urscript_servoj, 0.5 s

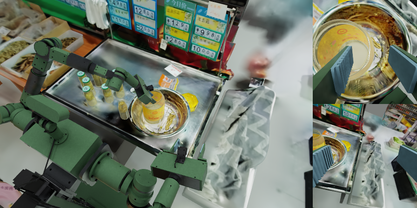R joints 144 29 -53 -122 125 91 26, 187 -471 501, 92 1 -38, 13 -95 29, 86. L joints -53 109 24 -79 -132 46 -44, 449 -165 285, 35 -35 -87, -67 -75 4, 47. Camera -98 -491 1109, 52 28 -81, 48 -88 0
servoj([2.5134, 0.5076, -0.9295, -2.1279, 2.1842, 1.5868, 0.4603]) # right
rq_move(0) # right
servoj([-0.9199, 1.8987, 0.4206, -1.3752, -2.3025, 0.8030, -0.7649]) # left
rq_move(115) # left

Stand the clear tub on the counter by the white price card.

servoj([-0.8134, 1.9461, 0.4567, -1.3347, -2.2152, 0.7643, -0.7974]) # left
rq_move(244) # left
